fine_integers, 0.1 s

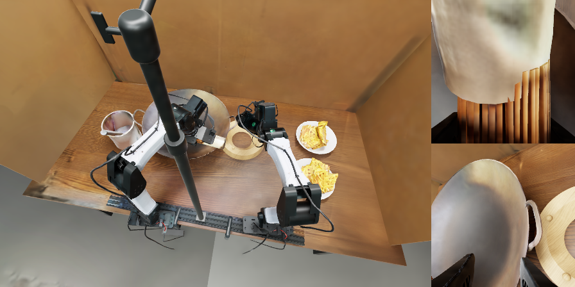R 394 -119 264, 67 49 -56, 3 -77 -64, 34. L 320 78 231, 35 -6 -94, -91 22 -35, 54. Camera -164 -45 984, 51 3 -86, 6 -100 0
39424,-11872,26364,-22976,2892,-8955,3370,32034,7798,23066,-17786,22554,-3869,5435

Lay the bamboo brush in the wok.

39432,-11859,26386,-22967,2903,-8953,3388,35459,8908,21315,-17769,22975,-3796,1444
